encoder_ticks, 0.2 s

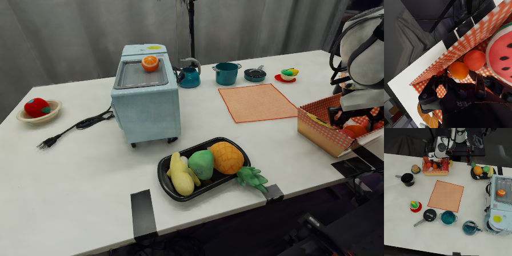R joints -12 26 -18 -140 -28 157 39, 356 -265 35, -24 -24 -94, 61 72 -34, 69. Camera 139 386 437, 72 -30 -63, -40 -91 -3
1917,2345,1841,457,1724,3831,2496,69

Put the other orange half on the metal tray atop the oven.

1916,2345,1842,457,1724,3831,2496,69
